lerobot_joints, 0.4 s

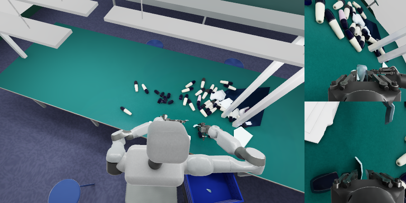R joints 41 1 -115 102 4 -7 -19, 419 -431 51, 47 13 -87, 88 1 47, 23. L joints 25 -78 40 -79 -94 20 -11, 435 -286 124, 28 -87 -40, -36 -48 80, 23. Camera -115 21 1454, 49 0 -87, 3 -100 1
{"right_j1.pos": 41.5, "right_j2.pos": 0.9, "right_j3.pos": -115.5, "right_j4.pos": 102.1, "right_j5.pos": 4.3, "right_j6.pos": -7.2, "right_j7.pos": -18.8, "right_grip.pos": 25, "left_j1.pos": 25.2, "left_j2.pos": -78.0, "left_j3.pos": 40.4, "left_j4.pos": -79.4, "left_j5.pos": -94.2, "left_j6.pos": 20.0, "left_j7.pos": -10.7, "left_grip.pos": 26}

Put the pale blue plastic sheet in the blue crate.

{"right_j1.pos": 40.4, "right_j2.pos": 3.2, "right_j3.pos": -116.3, "right_j4.pos": 101.1, "right_j5.pos": 5.5, "right_j6.pos": -7.7, "right_j7.pos": -16.9, "right_grip.pos": 0, "left_j1.pos": 25.2, "left_j2.pos": -78.0, "left_j3.pos": 40.4, "left_j4.pos": -79.4, "left_j5.pos": -94.2, "left_j6.pos": 20.0, "left_j7.pos": -10.7, "left_grip.pos": 0}
